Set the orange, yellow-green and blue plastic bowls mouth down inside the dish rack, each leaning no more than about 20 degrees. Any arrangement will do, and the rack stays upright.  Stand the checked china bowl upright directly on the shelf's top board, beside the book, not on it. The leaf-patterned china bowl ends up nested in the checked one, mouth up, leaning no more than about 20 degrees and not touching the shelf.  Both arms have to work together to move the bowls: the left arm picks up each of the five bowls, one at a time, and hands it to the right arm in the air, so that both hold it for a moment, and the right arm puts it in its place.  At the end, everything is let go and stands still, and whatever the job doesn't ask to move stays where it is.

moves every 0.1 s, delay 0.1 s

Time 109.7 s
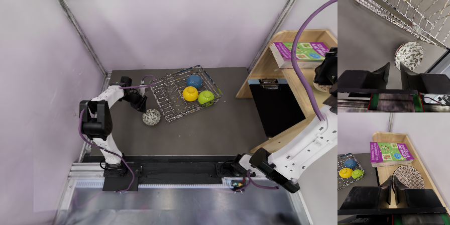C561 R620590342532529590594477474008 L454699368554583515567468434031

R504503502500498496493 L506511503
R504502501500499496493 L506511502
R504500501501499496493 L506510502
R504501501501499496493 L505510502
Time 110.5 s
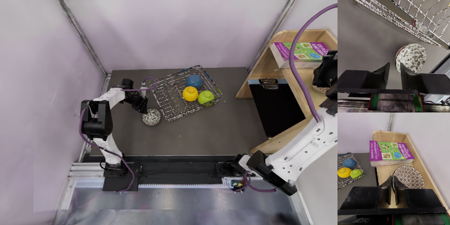C561 R620592342532528591594476474008 L455702368554582517568469433031

R504498501500499497493 L503505501
R504498501 L502505500
R502499502 L500505500
R501499502 L500505499
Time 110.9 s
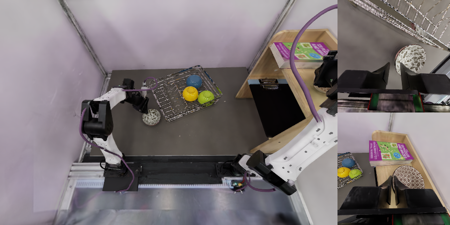C561 R621591342532527591593474475008 L456702369554582517568469433031

R501500502 L500503499
R501501502
R501501501
R501502501
R500502501
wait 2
R500501500499501501525 L500499500500500500469
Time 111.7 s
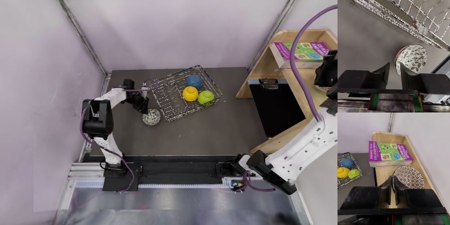C561 R621591342532527591593474475008 L456703368554583516568469433031

R500501500499501501525 L500499500500500500469
R500502500499501501522 L500499500500500500481
R500506498498501503500
R499508498497501503500
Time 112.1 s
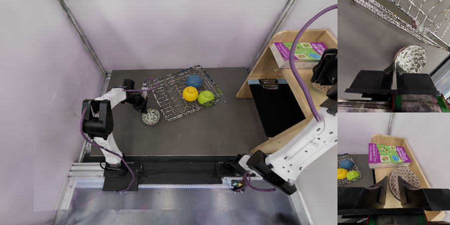C561 R622589342532524592593472475032 L456703368554583516568469434005

R499508498497501504500
R499508498497501503500
R497505498498501503500 L498496500
R496501498 L497492499
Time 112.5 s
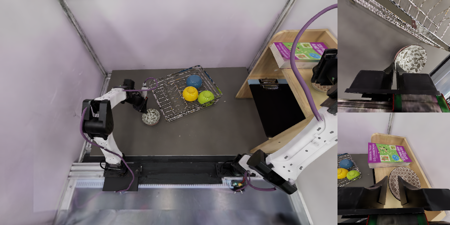C561 R622590342533526591593472475032 L456703368554583516568469434005

R495492499 L494481497
R494485500 L490471495
R489483502500499501500 L487457492500501499496
R484486502499497501500 L487443493502500497496
